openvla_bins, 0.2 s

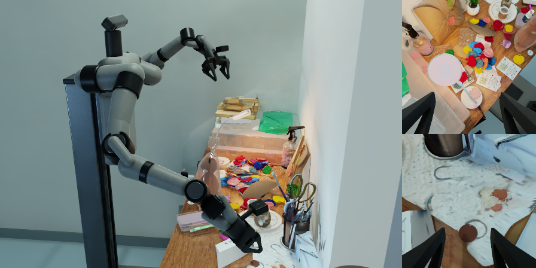R 159 328 1201, 60 62 51, 40 32 -86, 47. L 90 -248 1786, 39 88 -27, -82 20 -53, 67. Camera 794, 0 -94 -34

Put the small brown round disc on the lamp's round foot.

128 139 131 128 128 128 137 128 128 128 128 128 128 189
